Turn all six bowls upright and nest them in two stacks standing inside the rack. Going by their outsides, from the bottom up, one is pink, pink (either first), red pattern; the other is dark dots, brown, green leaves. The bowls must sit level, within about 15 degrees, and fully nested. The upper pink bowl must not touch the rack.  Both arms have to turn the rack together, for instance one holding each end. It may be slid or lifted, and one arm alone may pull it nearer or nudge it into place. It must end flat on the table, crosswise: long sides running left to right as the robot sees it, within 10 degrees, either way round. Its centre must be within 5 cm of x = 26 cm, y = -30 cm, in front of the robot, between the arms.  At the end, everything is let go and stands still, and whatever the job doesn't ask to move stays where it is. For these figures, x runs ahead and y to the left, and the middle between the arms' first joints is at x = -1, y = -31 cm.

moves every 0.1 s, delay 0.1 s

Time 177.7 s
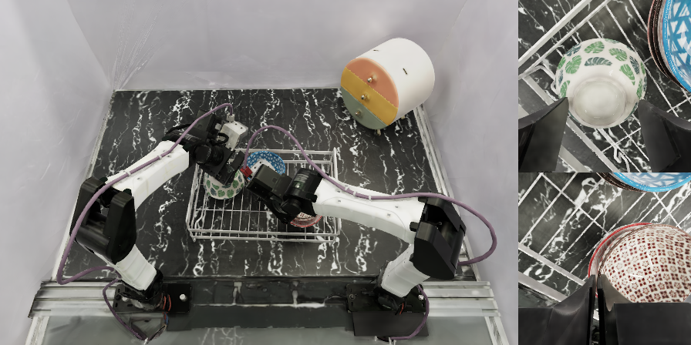C558 R515708352489589544572477565003 L471715384535586538575499434071

R497499496499500506497 L498504502
R497499496499500505497 L498504501
R498499496498500505497 L497503500
R499499496498500504497 L497503500
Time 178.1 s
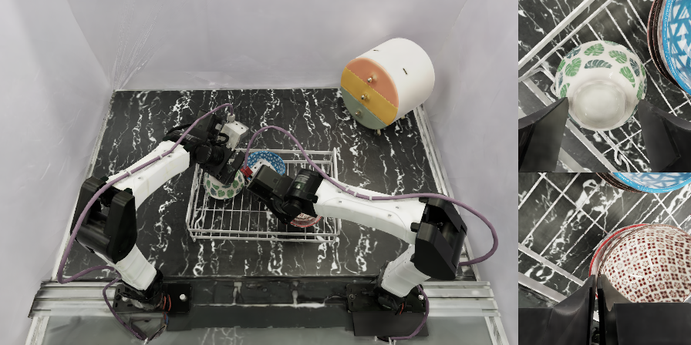C558 R515708352487589544573478565003 L471715385535586538575499434071

R499500497498500503497 L497503500
R499501498 L497503500
L497503500
L497503500
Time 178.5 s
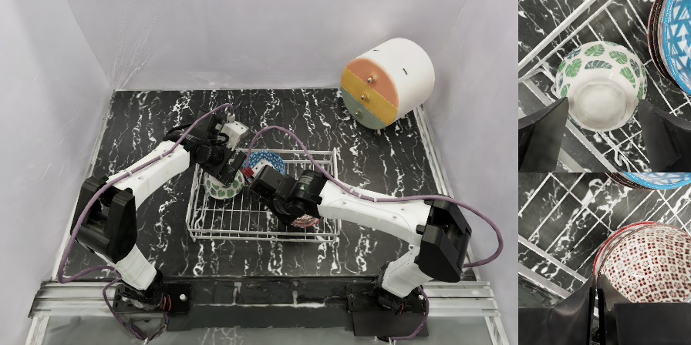C558 R514707351484589543573481566003 L471715385535586538575499434071

L497503499
L498502499
L498503499
R500501501500501500523 L497502499499499501493
R500501501500500500523 L497501500499499501493
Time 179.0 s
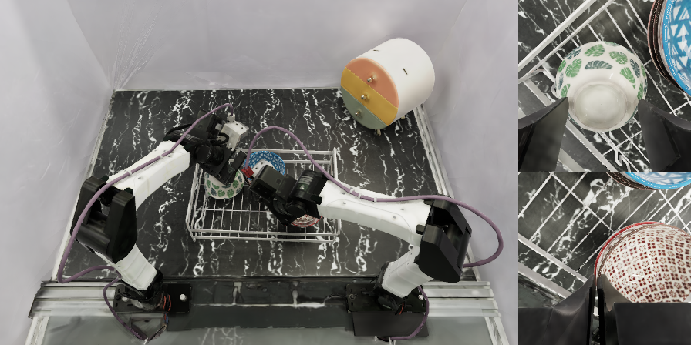C558 R514707351484589543573482566005 L471715385535586538575499434070

R500501501500500500521 L497500499499499500488
L498499498498500500492
R500493499 L498499498498500500485
R500485497 L499499498498500501486
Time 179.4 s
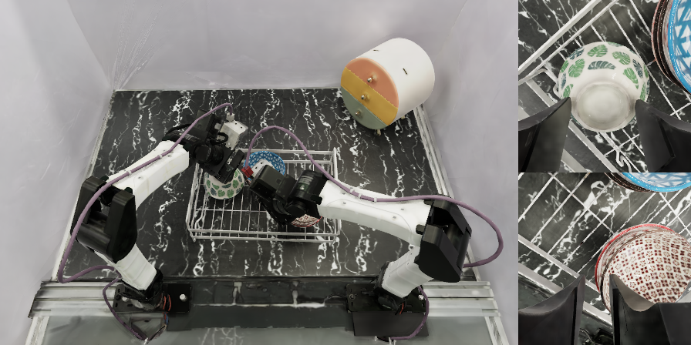C558 R514707351483589543573482566026 L471715385535585539575499434064

R498472496 L499500498498500501480
R496460496 L499502497498500501484
R497458500501502506500 L499498497498500502485
R500464502500502512500 L499493496498500502485
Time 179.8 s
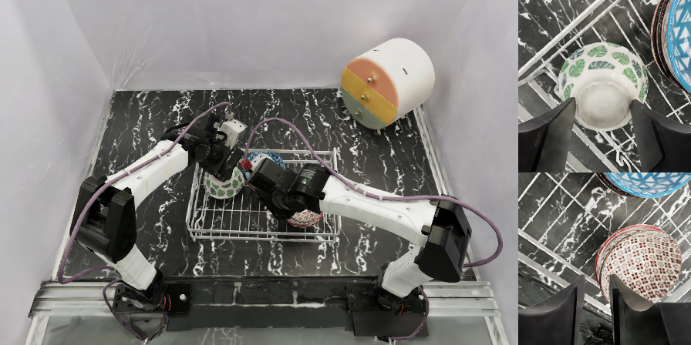C558 R511697352479587545574484565026 L471714386536585539575498434055

R504472504500503517510 L499486490498500502487
R502470507500502522510 L499479483498500502487
R498471511501502525508 L499473475499500501487
R492472512501501527500 L500468468
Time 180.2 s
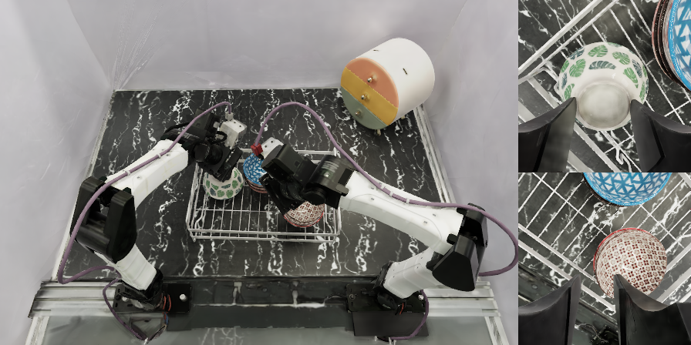C558 R514688355467581548579496561035 L469714384534587537576498435055

R488474513501500527500 L501463465
R486474513501499528500 L505459465503500498490
R485471514501499529500 L505455471504499497490
R484469514502499530500 L506453476505499496490
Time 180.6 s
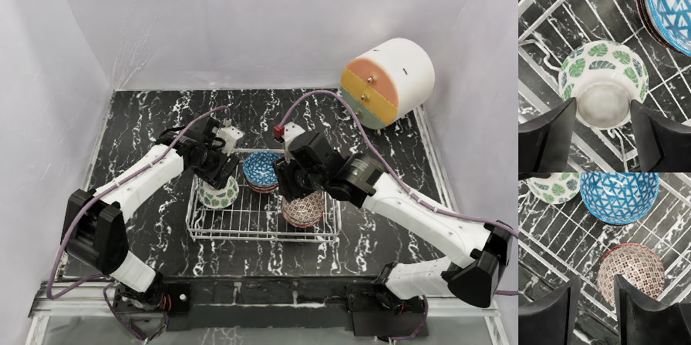C558 R515682359451570552580513558036 L467709374530589534575499434055

R483467515502499531500 L507449485505499496490
R483467515503499531500 L508443493506499495490
R483465515503498532500 L510436500507500494490
R484464515504498532500 L510434503508500493490
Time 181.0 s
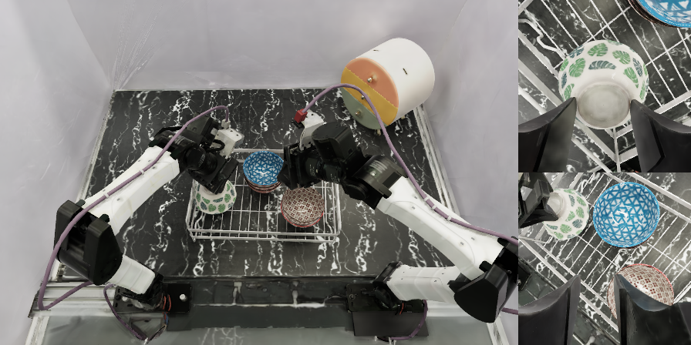C558 R514675364437555556577532555036 L468701370530590532576498435055

R484462515505498532500 L507436502506500493490
R485460515505498532500 L506441500504499492490
R485459515506498532500 L504448499501497485490
R486458515506498532500 L500453499498494479490
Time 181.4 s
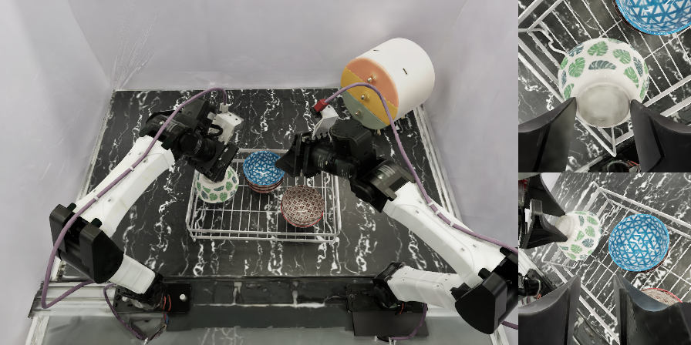C558 R513669370427535559568551553036 L469689371533588534576497435055

R487457514506498532500 L497454500497491474490
R488455514507498532500 L503451498497492470490
R490462509506498525500 L511447498498493467490
R492472504506497517500 L515444497499494465490
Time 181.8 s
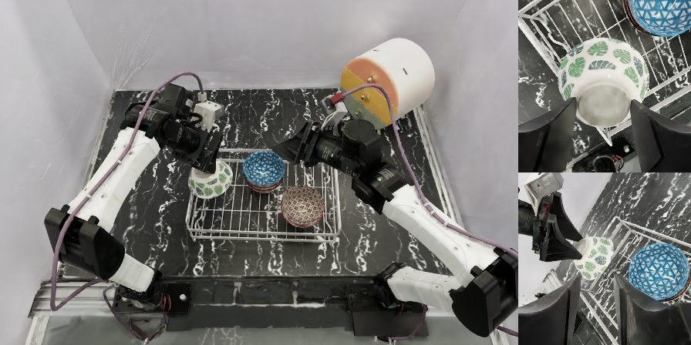C558 R511661375423513562554565553036 L463686372542585531582478448055

R493482501504496510500 L518443498500494464490
R494490500503497505500 L519443498500494464490
R496495500502497503500 L522443499501494464490
R496498500501497501500 L524443501502494464490
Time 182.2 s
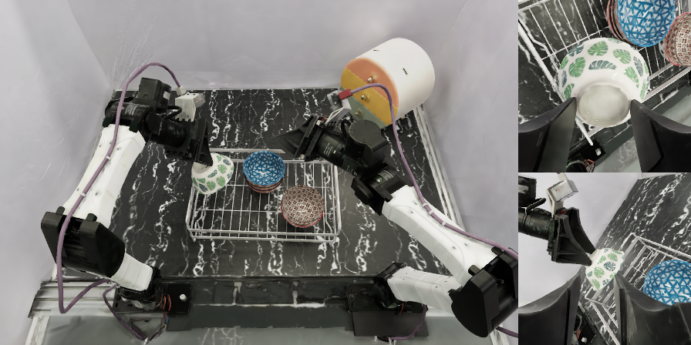C558 R510657375422506562549567555036 L462682373556577529581456460055

R496500500 L527446502502494464490
R497502501 L528451502502494464490
R498503501 L529455503501494464490
L529455504502494464490
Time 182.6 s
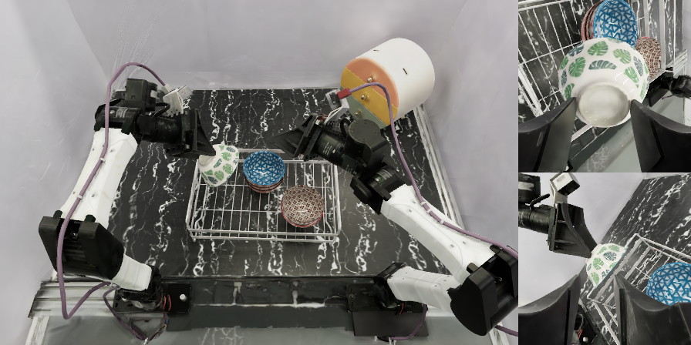C558 R509657375420505560547568557036 L467678375571562533570433476055

L529454506503494464490
L529453506504494464490
L529453507504495464490
L529453507505495464490
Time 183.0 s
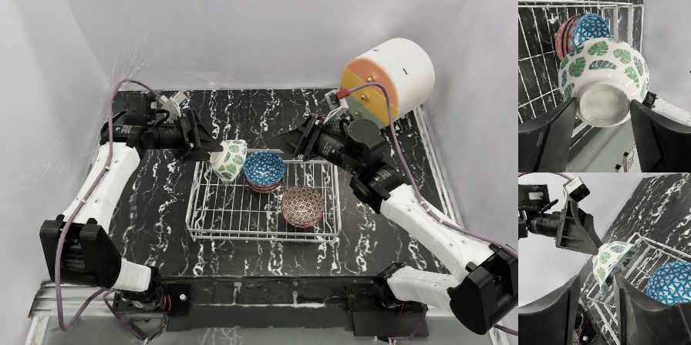C558 R509657375420505560547568557036 L471680378578549538556418490055

L530453507506495464490
L530452505507496466490
L525447501510499472490
L524443500512500475490
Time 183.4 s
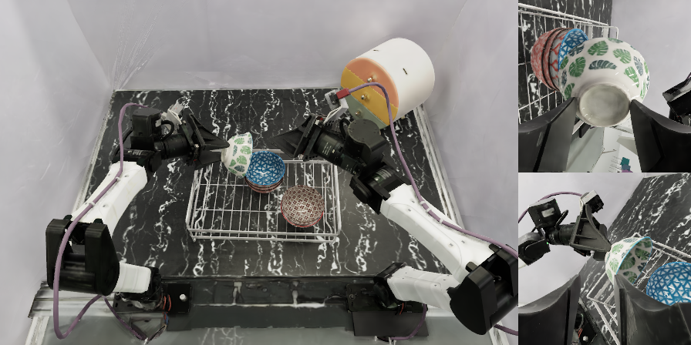C558 R509657375420505560547568557036 L477683382583531547532405507055

L521444500513500478490
L520450498512500479490
L518455497511499481490
L516457499511499482490
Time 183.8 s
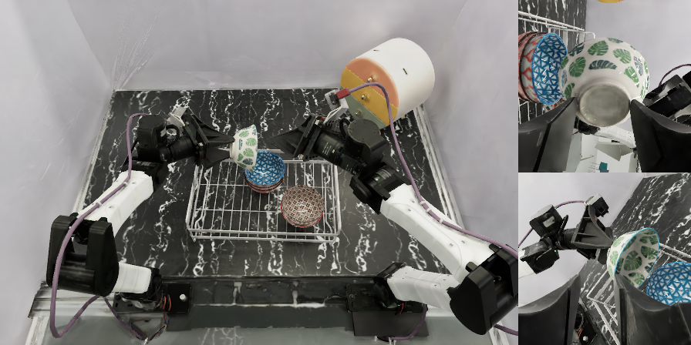C558 R509657375420505560547568557036 L481680383584518551517402508055

L516459500510498483490
L515460500510498484490
L513461499510499487490
L510460498512501490490
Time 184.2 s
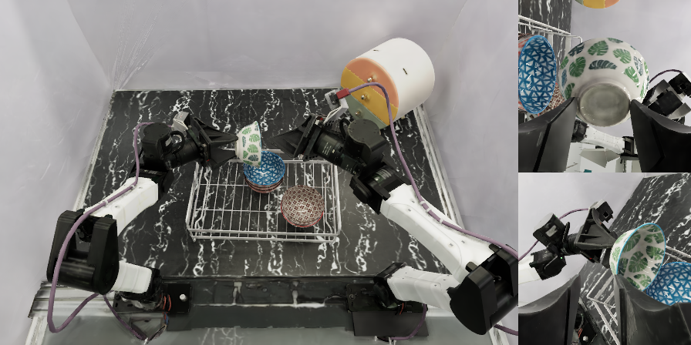C558 R509657375420505560547568557036 L484680384583512554507401511055

L507459497513502492490
L507461495513502493490
L507463494512503494490
L507465494512503495490
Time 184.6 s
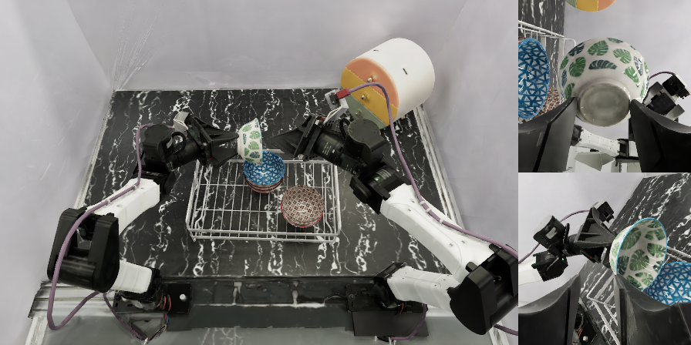C558 R509657375420505560547568557036 L484679384583509556504401510055

L506467494511503495490
L505470495510502496490
L502473496509502497490
L501479498507501498490
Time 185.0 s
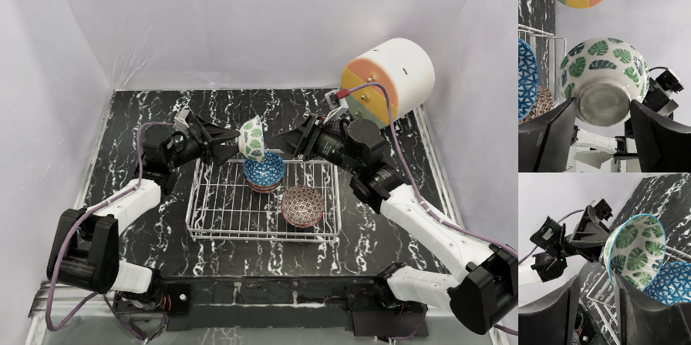C558 R509657375420505560547568557036 L486675383584504555501400506055

L501486500505501499490
L500494501
L500501501
L500504500
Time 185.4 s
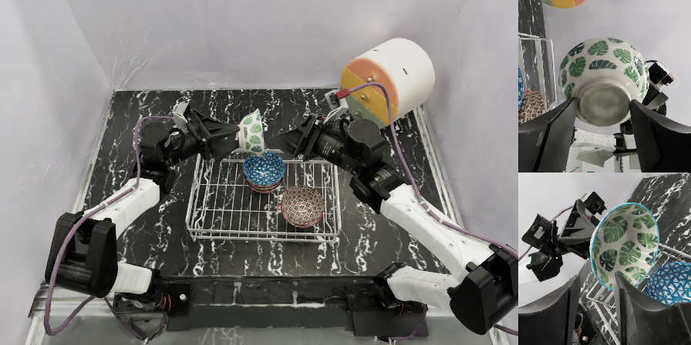C558 R509657375420505560547567557036 L486669383584498554499400499055

L500505501
L500505501
L500505501
L500504501
L500504501
L500504501
L500504501
L500504501
L500503501
